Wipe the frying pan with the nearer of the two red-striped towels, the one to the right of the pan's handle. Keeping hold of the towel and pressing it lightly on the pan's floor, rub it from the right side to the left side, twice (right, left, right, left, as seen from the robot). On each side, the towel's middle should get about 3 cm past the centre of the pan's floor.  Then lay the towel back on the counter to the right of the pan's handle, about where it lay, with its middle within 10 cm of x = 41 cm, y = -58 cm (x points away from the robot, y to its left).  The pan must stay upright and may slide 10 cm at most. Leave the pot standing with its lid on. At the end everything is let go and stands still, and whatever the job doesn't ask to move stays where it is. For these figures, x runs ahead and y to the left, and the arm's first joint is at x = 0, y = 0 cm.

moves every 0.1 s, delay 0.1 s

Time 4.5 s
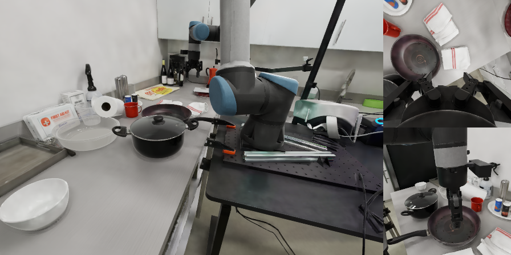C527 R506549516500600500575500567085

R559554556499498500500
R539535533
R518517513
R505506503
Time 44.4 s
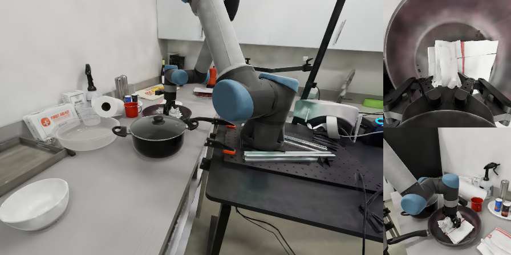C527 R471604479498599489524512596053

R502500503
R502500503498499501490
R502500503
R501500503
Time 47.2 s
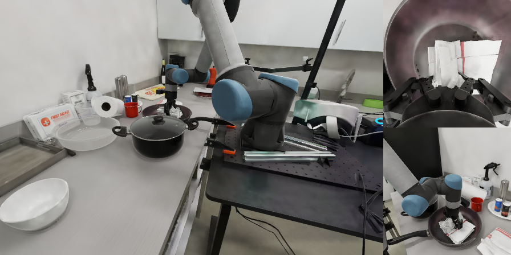C527 R471604481496599487523514596053

R497499487
R497499486
R496499484
R496499480
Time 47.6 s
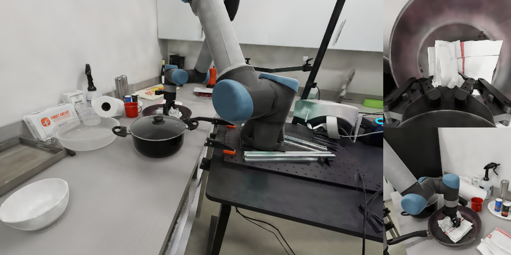C527 R470604477497599487524514596053

R496499480
R495499480
R495499481
R495499481
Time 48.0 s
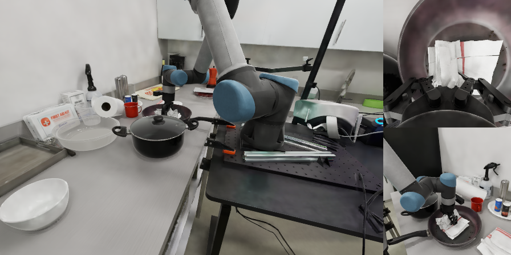C527 R468604471497599487524514596053

R496498481
R495498480
R496498480
R496499485
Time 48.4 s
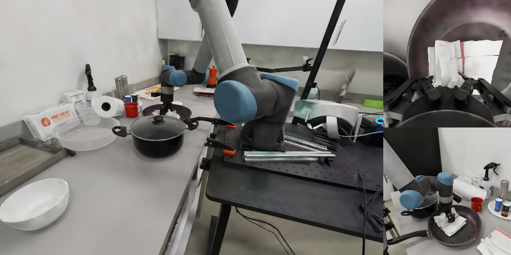C527 R467604465497599487524514596053

R498499489
R498498493
R499498494
R499498496
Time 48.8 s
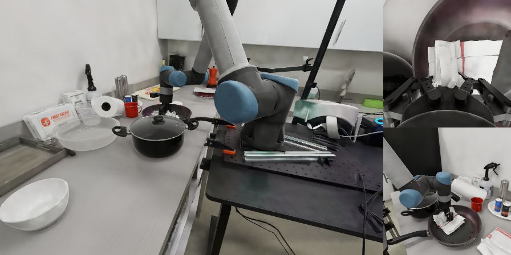C527 R466604463497599487524514596053

R501498503
R503498509
R504498514
R504498515
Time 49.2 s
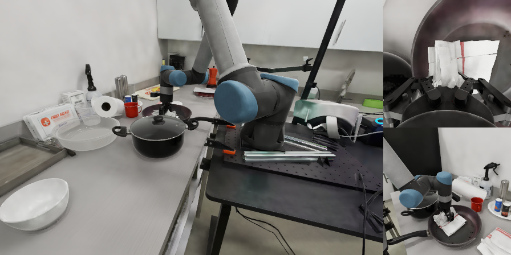C527 R467604466497599486523514596053

R503498510
R503499510
R504500512
R505500517
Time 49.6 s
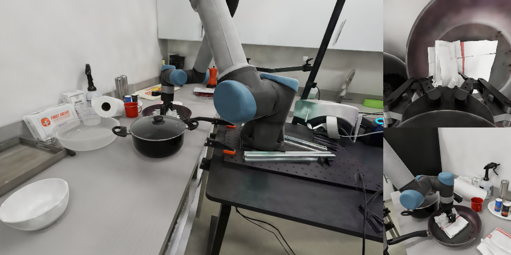C527 R468603470496599486523514596053

R506500517
R505500517
R505500516
R505499516
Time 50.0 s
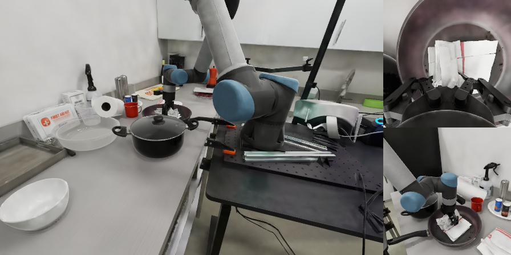C527 R469603475496599486523514596053

R505499516
R505500517
R505501517
R505501512
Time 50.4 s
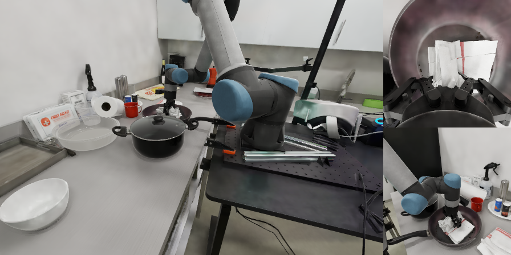C527 R471604481496599486523514596053

R503500507
R502500504
R502500503
R502500502
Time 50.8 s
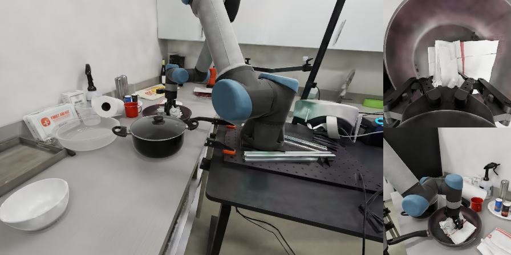C527 R471604483496599486523514596053

R500500495
R498501489
R497501484
R497500483
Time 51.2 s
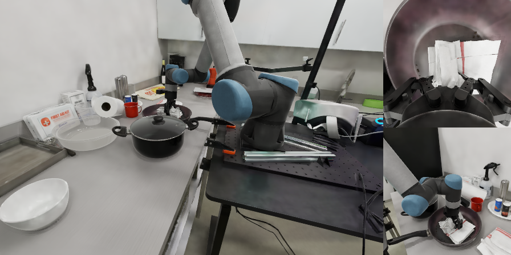C527 R471604481496599487523514596053

R498499487
R497499486
R497499485
R496499482
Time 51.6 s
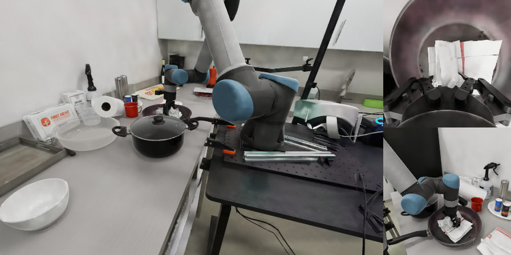C527 R470604477497599487524514596053

R496499483
R496499484
R496499485
R497498486
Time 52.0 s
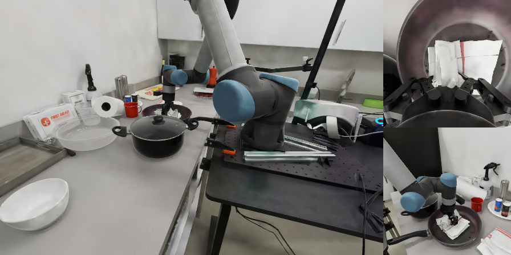C527 R468604472497599487524514596053

R497498487
R498498488
R498499490
R498498490
